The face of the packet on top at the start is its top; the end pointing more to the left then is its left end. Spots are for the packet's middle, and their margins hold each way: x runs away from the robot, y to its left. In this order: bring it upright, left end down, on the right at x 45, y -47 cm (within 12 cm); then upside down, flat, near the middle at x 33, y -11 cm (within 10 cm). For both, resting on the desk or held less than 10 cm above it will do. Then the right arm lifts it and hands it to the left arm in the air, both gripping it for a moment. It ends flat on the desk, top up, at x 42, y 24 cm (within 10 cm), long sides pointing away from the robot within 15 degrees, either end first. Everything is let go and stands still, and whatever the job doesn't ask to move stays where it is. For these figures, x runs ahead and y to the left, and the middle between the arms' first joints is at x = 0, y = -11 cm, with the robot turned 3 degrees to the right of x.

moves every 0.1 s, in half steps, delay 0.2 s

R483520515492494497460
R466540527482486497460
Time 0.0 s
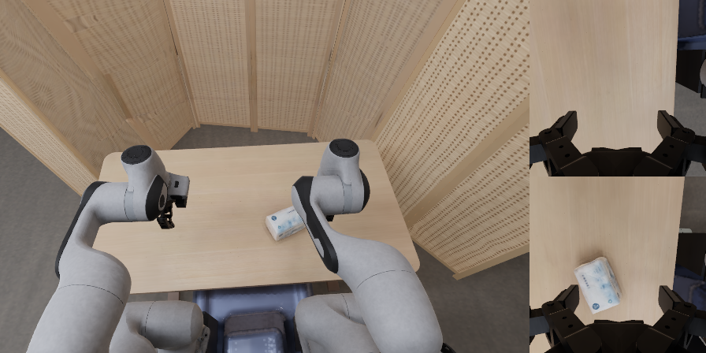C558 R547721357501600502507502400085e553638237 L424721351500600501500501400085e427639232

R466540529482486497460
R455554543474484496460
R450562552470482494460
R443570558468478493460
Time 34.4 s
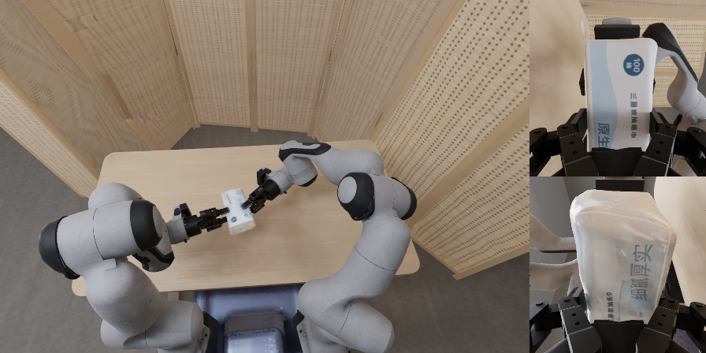C558 R478749365426500432500600500063e572666337 L467749364594500534500400501062e420638302

R496496498 L502496498
R496496498 L502496498
R496496498 L502496498
R496496498 L502498498
R496496498 L502498498
R496496498
R496498498
R496498498
R496498498
R496498498
R496498498500500502522 L502498498
R496498498500500502522 L502498498
R496498498500500502522 L502498498
R498498498500500502516 L502496498
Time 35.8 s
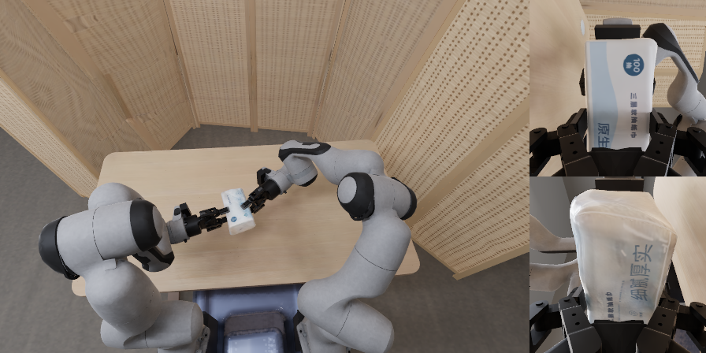C558 R478749365427500432501600500066e571666337 L467749364594500534500400501062e420638302

L498494500
R508500505 L496492500
R508500507 L494492500
R508500505 L494494500
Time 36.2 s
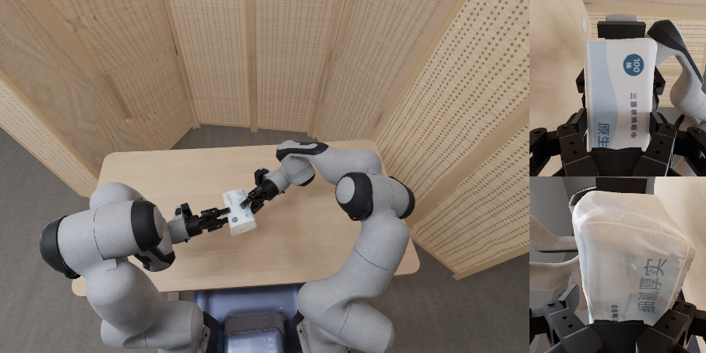C558 R476749364428501431501600500085e571666337 L468750364594501533500400503062e420638302

R508500505 L494496500
R504500502 L494498498
L494498500
L494500500
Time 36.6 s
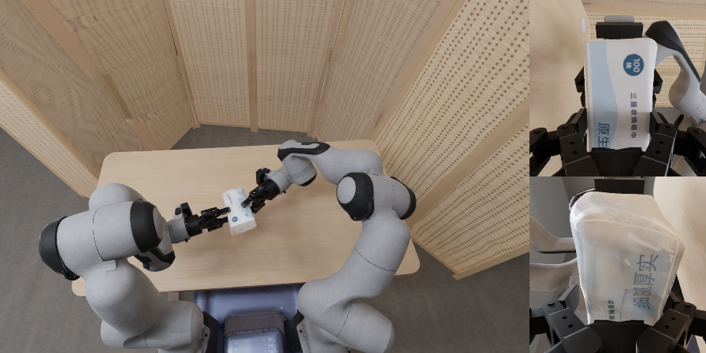C558 R478749365427501432501600500085e571666337 L468749364594501533500400502062e420637301

R513500513 L469500490
R530500528 L441500479
R530500530 L446500478
R541502543 L432500473
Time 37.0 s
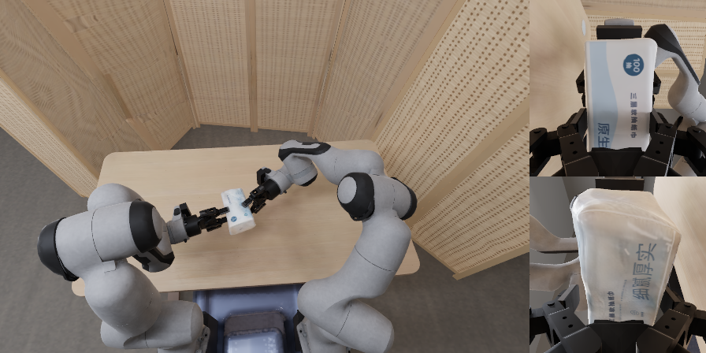C558 R478749365427501432501600500085e572666337 L466749364594501535500400502062e419637301

R548504550 L426502468502508502490
R552506554 L420504466502510504490
R552512552 L412512477501512510490
R548516550 L407518489499516514490
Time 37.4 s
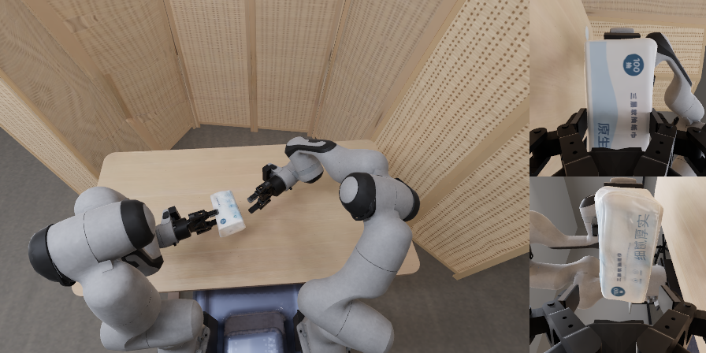C558 R484747370425500434500600500085e573666336 L455749362593502537501400503062e416637300

R543518545498494500500 L408522497499518518490
R530518532496494498500 L407532505496520522490
R518518522496494498500 L407542509492520525490
R509518513496492498500 L409548511490520527490
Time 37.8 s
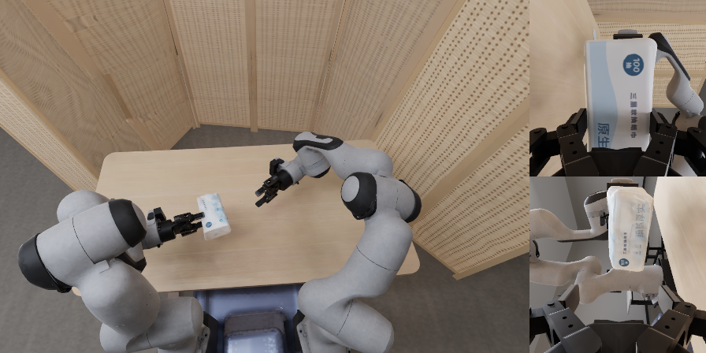C558 R490747376425500434499600501085e575668337 L442750360594507535507400502062e412637298

R505516508498492498500 L407554511490522527490
R506516506498492496500 L403558510488522527490
R506516506498492496500 L403562508488522527490
R501512508498494498500 L399564508486522527490
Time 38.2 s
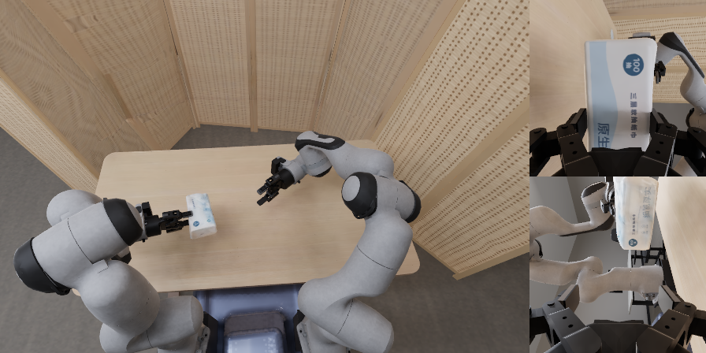C558 R492747378425499434498600501085e576670338 L429753363593520530520402502062e411637298

R498508506 L399566508486522527490
R496504504 L399564508486522527490
L399566508486522527490
L399568506486520527490
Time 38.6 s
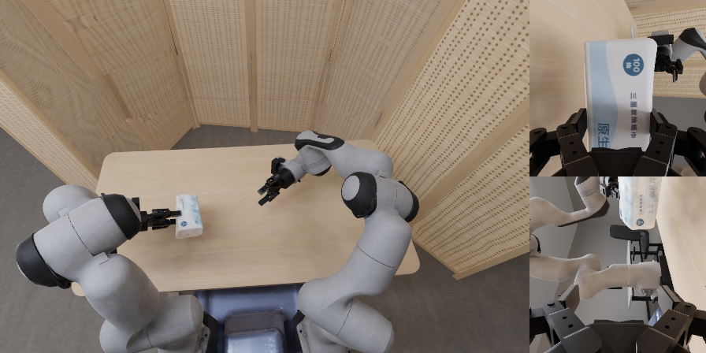C558 R493749379426500432499600500085e576672339 L416757365591533524533406503063e409639302

L413562503486518523490
L422568500488518519490
L430576494489516515490
L441584491489516511490
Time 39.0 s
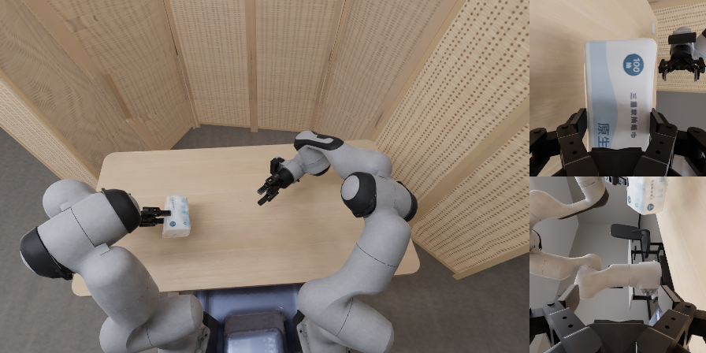C558 R492749379427499432499600500085e576674340 L404762368588544520544410503063e406642306

L449590488489514507490
L463580485492514505490
L473570486494514504490
L483552489496514504490
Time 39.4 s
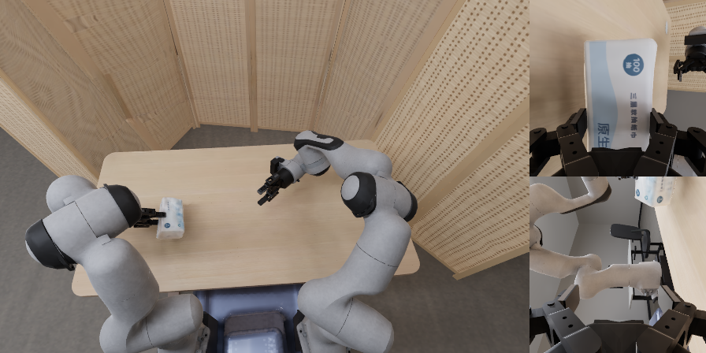C558 R492749379427499432499600500085e576674340 L397769368586549518548413505063e404646312

L487540491496512502490
L489532493498512502490
L491528493498512502490
L491528493498512502522
